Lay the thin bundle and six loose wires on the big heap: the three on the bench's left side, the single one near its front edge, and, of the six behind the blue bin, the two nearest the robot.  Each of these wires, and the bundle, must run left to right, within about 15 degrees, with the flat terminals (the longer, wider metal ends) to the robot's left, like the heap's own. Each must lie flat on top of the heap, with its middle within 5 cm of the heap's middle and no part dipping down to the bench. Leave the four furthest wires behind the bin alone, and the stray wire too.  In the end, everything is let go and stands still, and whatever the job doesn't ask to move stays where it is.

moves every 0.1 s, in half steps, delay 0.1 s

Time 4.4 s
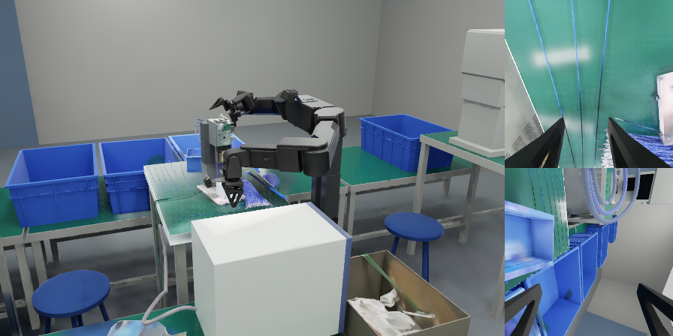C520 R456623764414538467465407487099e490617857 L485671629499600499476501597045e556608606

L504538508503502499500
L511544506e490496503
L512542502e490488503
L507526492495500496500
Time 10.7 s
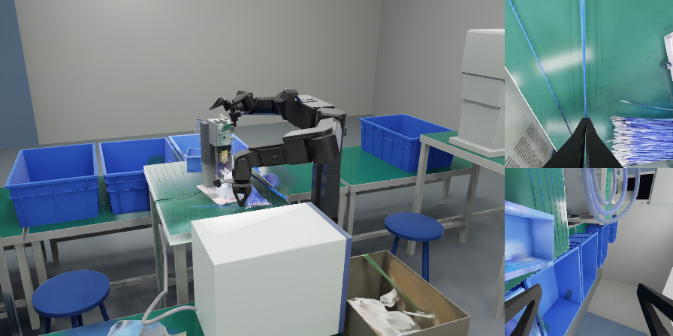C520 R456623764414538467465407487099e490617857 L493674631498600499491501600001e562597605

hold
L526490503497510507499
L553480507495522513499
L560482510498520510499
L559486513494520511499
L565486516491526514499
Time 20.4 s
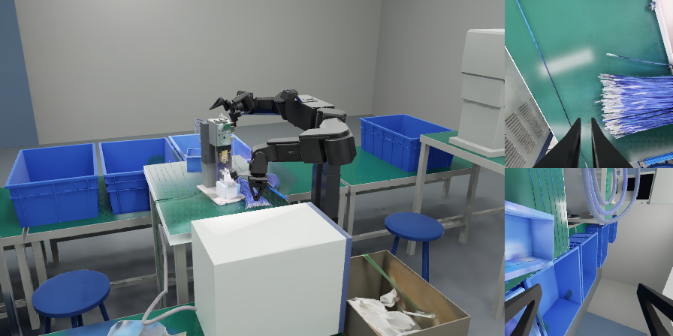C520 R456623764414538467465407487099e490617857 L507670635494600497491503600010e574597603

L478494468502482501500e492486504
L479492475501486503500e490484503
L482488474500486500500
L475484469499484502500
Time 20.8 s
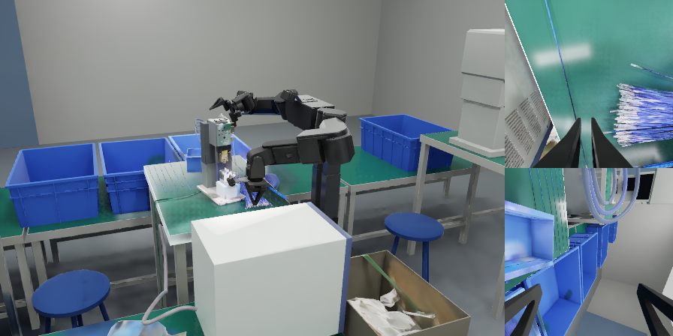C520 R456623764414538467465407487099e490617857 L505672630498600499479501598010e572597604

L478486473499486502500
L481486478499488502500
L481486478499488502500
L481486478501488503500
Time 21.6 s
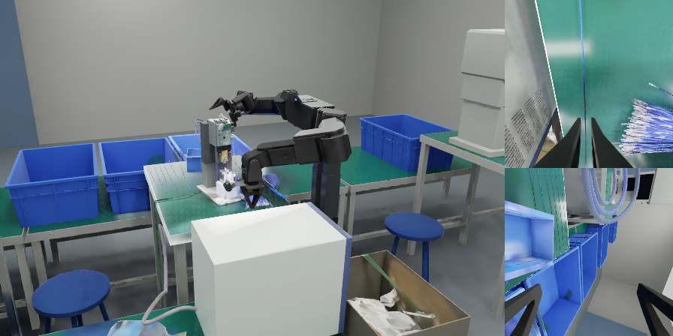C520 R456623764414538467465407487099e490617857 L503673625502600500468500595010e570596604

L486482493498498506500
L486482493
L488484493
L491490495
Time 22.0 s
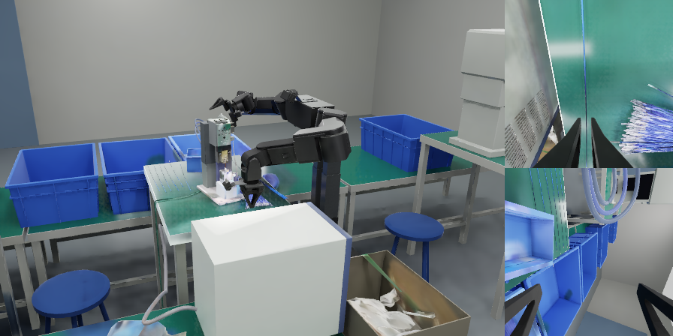C520 R456623764414538467465407487099e490617857 L502671624501600499468501595010e570595604

L496496499
hold
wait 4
L500518500502500501509
L500534500502500501509
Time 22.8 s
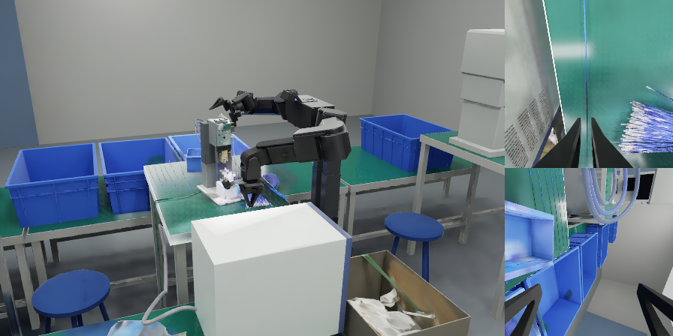C520 R456623764414538467465407487099e490617857 L501671624499600499467501594012e569594604

L506540500501498496506
L511544504503500493500
L509538503
L508534501
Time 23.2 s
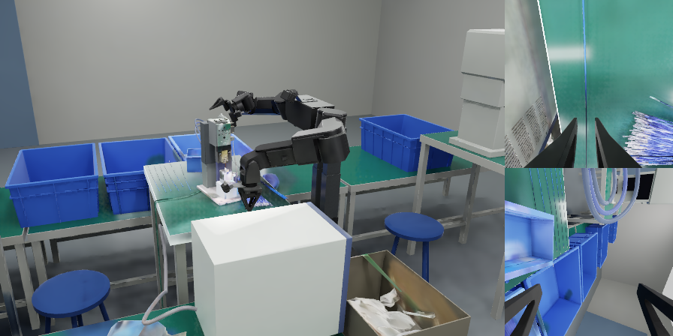C520 R456623764414538467465407487099e490617857 L500675624497600499467500594018e568596604

L510532502
L509530503
L511530504
L511530504
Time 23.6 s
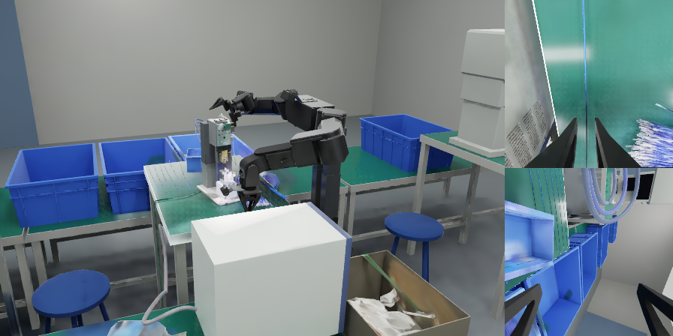C520 R456623764414538467465407487099e490617857 L499678623497600499467500594018e567597604

L514530503
L512524502
L514520503
L512518502
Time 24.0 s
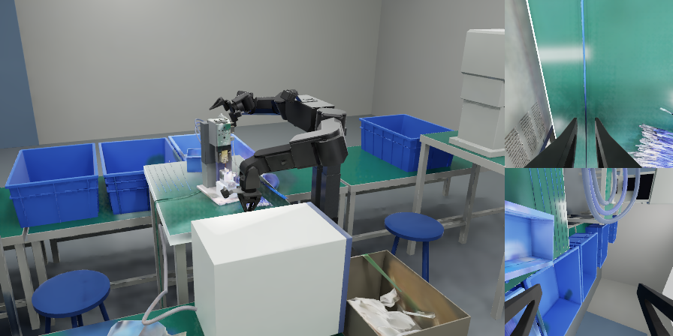C520 R456623764414538467465407487099e490617857 L500679623497600499467500594018e567598604

L512518502
L512518502
L511518504
L510514502
L504506501
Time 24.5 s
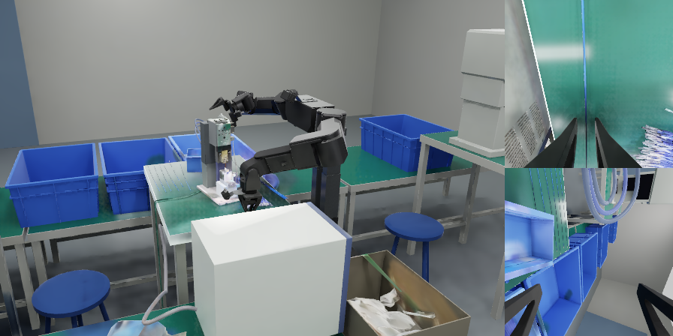C520 R456623764414538467465407487099e490617857 L501681624499600499467500594018e566599604

L503502499
hold
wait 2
L502500501500500500481
L502500501500500500481
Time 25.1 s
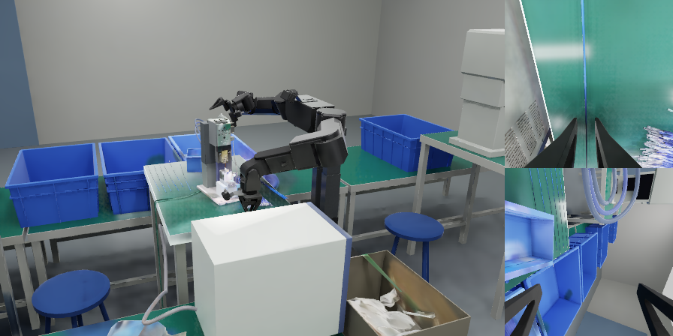C520 R456623764414538467465407487099e490617857 L501681624499600500467500594013e566599604

L502500501500500500493
hold
L502490501
L502482501
L503472499499502502499
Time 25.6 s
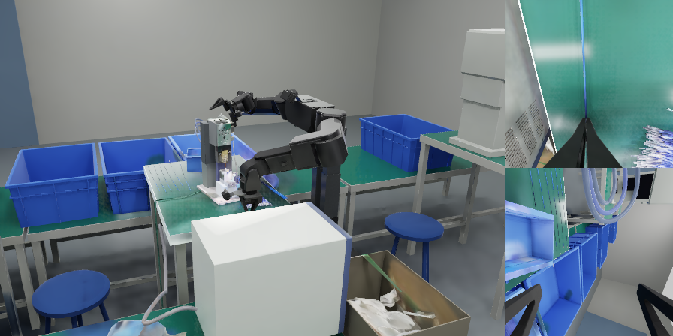C520 R456623764414538467465407487099e490617857 L501681624499600500467500595001e566599604

L504466501499504504499
L507466503498510506499
L513472500498510506499
L515478499498508506499
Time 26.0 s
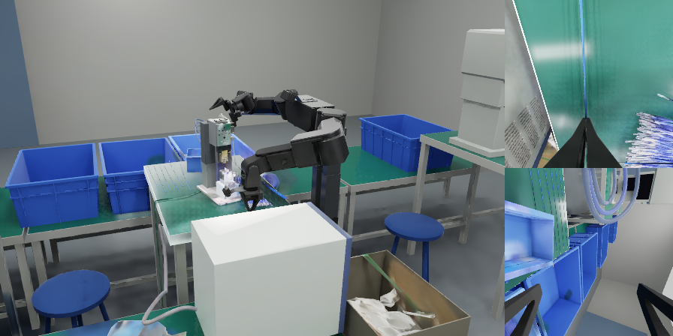C520 R456623764414538467465407487099e490617857 L503679626501600500472500596001e568597604

L511478500498508506499
L511478500500508506499
L511478500498508506499
L511480498498506506499
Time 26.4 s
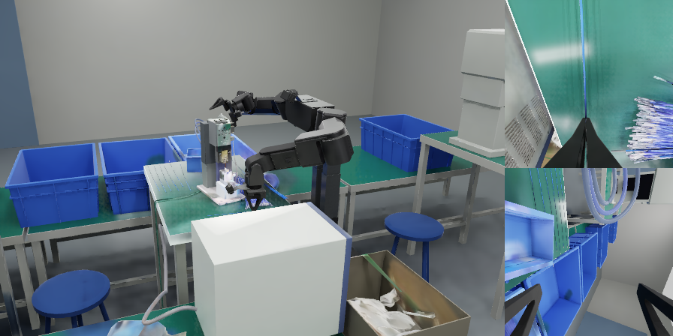C520 R456623764414538467465407487099e490617857 L505677627500600500478500598001e571597604

L504482500
L502484494
L498484493
L496486492
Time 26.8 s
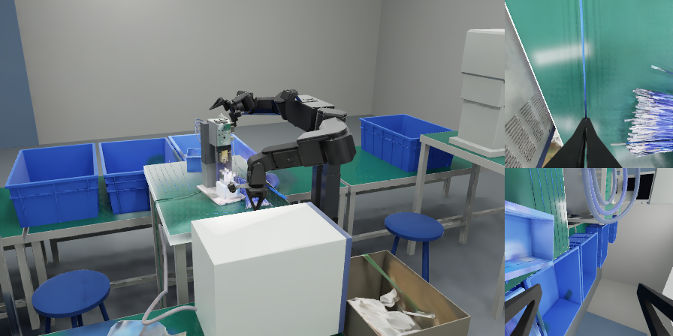C520 R456623764414538467465407487099e490617857 L507677628499600500481500598001e573597604

L496486492
L498486493
L498488493
L499494497
hold
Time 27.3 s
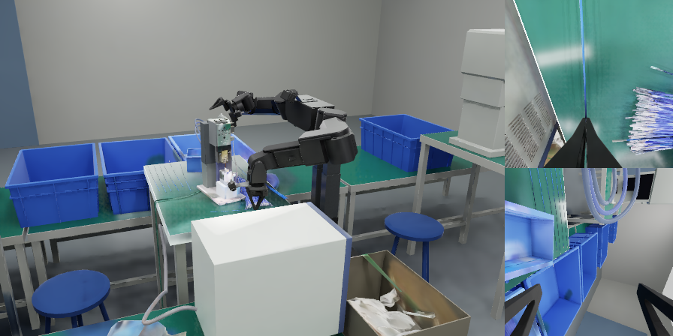C520 R456623764414538467465407487099e490617857 L506675627498600499480500598000e575596604

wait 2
L520484510496514505499
L542468520494530511499
L560464533496536511499
L562470534493534512499
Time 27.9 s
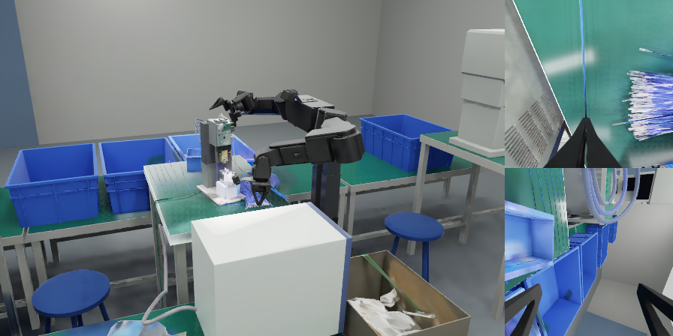C520 R456623764414538467465407487099e490617857 L509671628493600496491503600000e579595603

L559472541493534512499
L559472541493534512499
L557478542491536512499
L556482544491536507499
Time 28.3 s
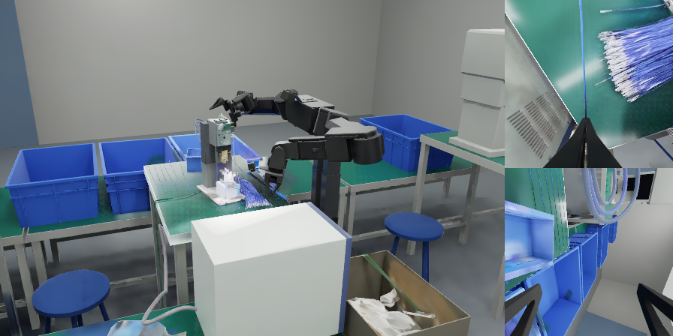C520 R456623764414538467465407487099e490617857 L521664634480598491518512598000e597597604

L551490551490538503499
L543492550491538501499
L530498556493538497499
L516500555493536497499
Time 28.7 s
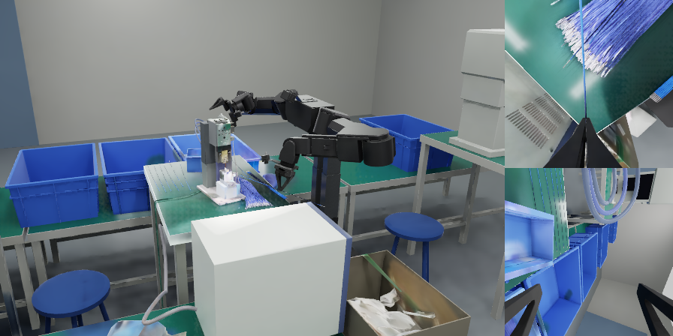C520 R456623764414538467465407487099e490617857 L530662643476596490542520588001e605598606

L493506564495538492499
L473512573493542489499
L476512553495530492499
L477516549497524490499e404500494
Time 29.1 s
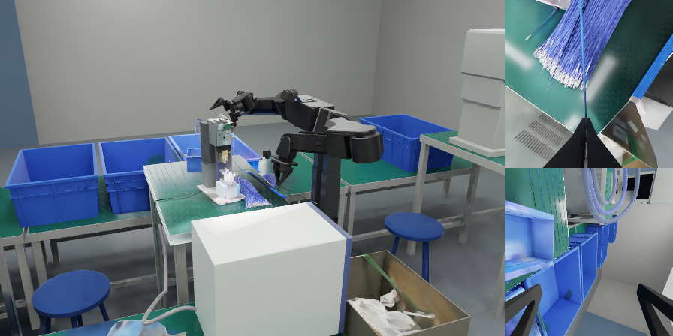C520 R456623764414538467465407487099e490617857 L528662654475596490562524574000e593595604

L470518553498522493499e392502498
L449516568498530495499
L467508543497520497499
L468510539496516499499
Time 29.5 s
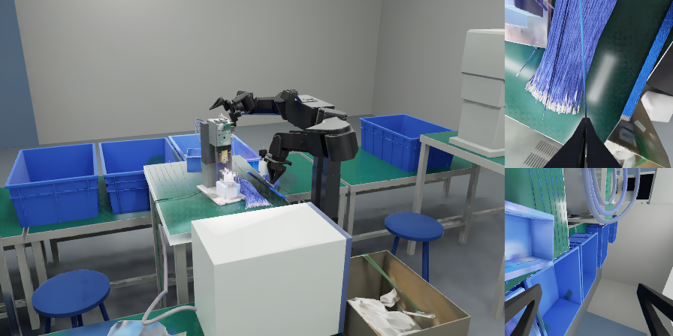C520 R456623764414538467465407487099e490617857 L522664664477597491574523563000e573594604

L458514549496518500499
L449518568493526502499
L464514546496516500499
L468520541497516497499
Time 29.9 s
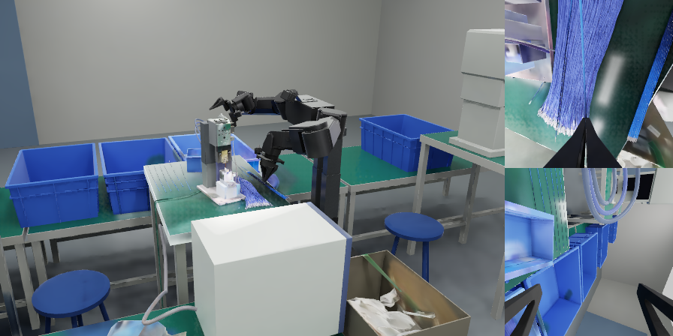C520 R456623764414538467465407487099e490617857 L514665672474596490580528553000e554593608

L456526543496518500499e411500539
L447530557494522500499e391502551
L467526537494514498499
L468526522496508499499
